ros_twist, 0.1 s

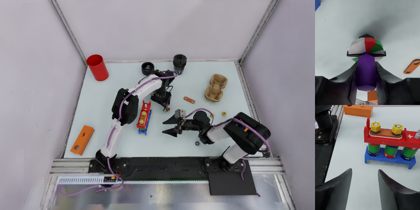R 174 6 127, 6 100 -6, 100 -6 0, 47. L 347 -9 63, 0 -1 -100, 89 -45 1, 26. Camera -183 30 969, 51 1 -86, 0 -100 -2

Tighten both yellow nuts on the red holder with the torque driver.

right_twist: {linear: {x: 0.000, y: 0.000, z: 0.000}, angular: {x: 0.00, y: 0.00, z: 0.00}}
right_gripper: {position: 0.046}
left_twist: {linear: {x: 0.004, y: 0.000, z: 0.009}, angular: {x: 0.00, y: 0.00, z: 0.00}}
left_gripper: {position: 0.013}
